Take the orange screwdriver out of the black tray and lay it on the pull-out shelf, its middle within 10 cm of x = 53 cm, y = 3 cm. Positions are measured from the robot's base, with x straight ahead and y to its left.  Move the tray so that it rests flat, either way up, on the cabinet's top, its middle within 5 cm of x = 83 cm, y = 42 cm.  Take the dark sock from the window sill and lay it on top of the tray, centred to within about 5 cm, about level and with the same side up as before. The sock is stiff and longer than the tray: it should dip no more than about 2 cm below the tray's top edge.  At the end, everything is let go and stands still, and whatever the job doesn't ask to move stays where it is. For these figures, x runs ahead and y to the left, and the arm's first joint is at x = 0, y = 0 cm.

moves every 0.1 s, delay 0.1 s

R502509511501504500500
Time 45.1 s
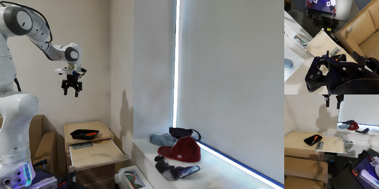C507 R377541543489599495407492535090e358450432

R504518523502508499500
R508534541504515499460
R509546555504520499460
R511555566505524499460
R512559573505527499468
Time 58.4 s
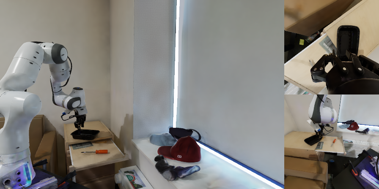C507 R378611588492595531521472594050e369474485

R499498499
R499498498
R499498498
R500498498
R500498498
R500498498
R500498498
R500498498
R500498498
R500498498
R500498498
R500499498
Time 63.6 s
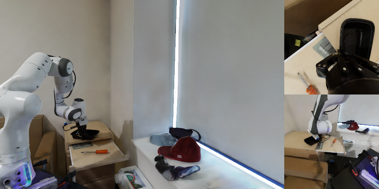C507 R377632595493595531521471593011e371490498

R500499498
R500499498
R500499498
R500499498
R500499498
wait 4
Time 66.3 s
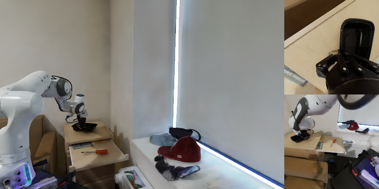C507 R362630639490595531520472594011e360523510

R498507509500501498530
R498506507499501498528
R498507505499501498518
R498505506500501498509
R498501507
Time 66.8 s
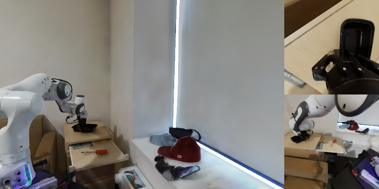C507 R362633640491595529520473594040e360528510

R498497507
R499494506
R501494503
R502496501
R502499499
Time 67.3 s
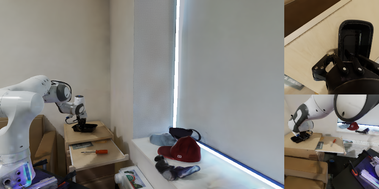C507 R361633642492595531520471594040e359531510

R501500498
R500501498
R500501498
R500501498
R500501498
R500500498
R500500498
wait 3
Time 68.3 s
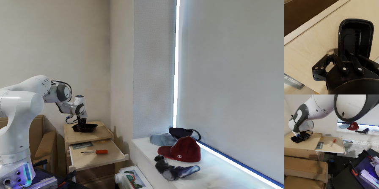C507 R362633642493595530520472594040e359531510

R499498500
R499498500
R499498500
R498498500
R499498500
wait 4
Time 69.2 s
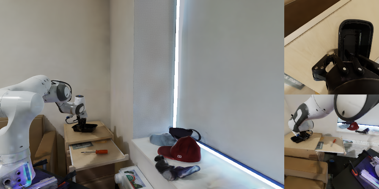C507 R362633642492595530520472594040e359530510

hold
hold
hold
R501486496
R502472491
R506453479500500500500
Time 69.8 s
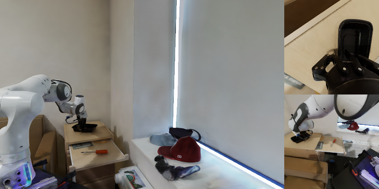C507 R362631641492595531520471593040e359527510

R510439467498501501500
R520441447496505501500
R530448431495509502500
R540461417494512502540
R547471409493515501540
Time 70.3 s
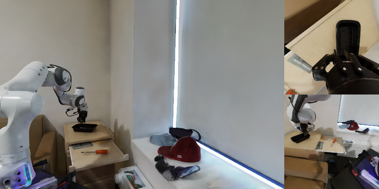C507 R368613632494595531525472593042e360503505

R550475406494516501540
R549476408494517501531
R548474410495518502521
R547472414495519502512
R548471417496520502500
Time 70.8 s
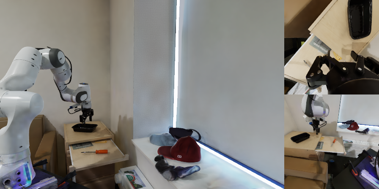C507 R388605601498597523541480589083e363479491

R548471420496520502500
R550473423497520502500
R552474426497520502500
R555476429496520501500
R558476431496520501500
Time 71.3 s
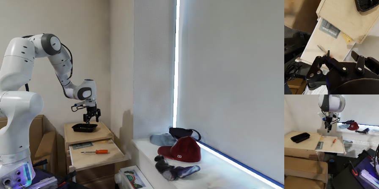C507 R408598572501599517559486579084e366465476

R560478433495520501500
R562479435495520502500
R565481439495520502500
R568483441495520501500
R572485445495520501500
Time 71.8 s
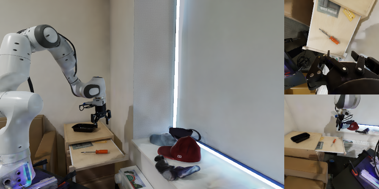C507 R431594546503599510575491565084e371459465

R574487447495520501500
R577489450495520500500
R581491454494520500500
R587494458494520500500
R591498461493520499500
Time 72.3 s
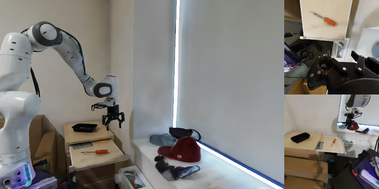C507 R456592523503600504588496547084e378459461

R595502464493520499500
R596505466493520500500
R598507468493519500500
R599508469492519500500
R599509470492518500500
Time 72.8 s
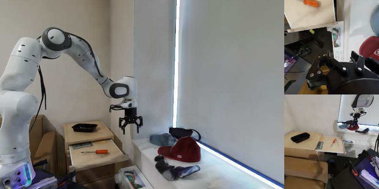C507 R485593506502600496597499525084e389466467

R598509471493518500500
R590508476493516500500
R581507480494514499500
R564505490495511499500
R550504497496509499500
